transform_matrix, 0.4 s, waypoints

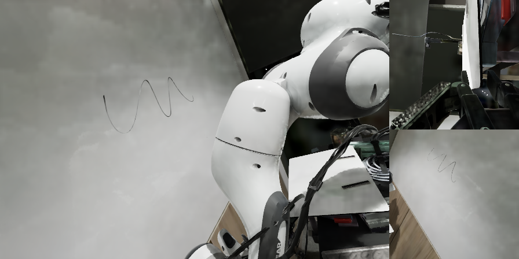R 379 162 48, -46 -89 4, -6 -1 -100, 30. Camera 216 595 444, 61 -78 -18, -76 -49 -43
matrix: -0.885 -0.058 -0.462 0.379 0.463 -0.009 -0.886 0.162 0.047 -0.998 0.035 0.048; gripper: 0.030

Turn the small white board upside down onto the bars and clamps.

matrix: -0.892 -0.048 -0.449 0.378 0.450 -0.008 -0.893 0.158 0.039 -0.999 0.029 0.052; gripper: 0.000
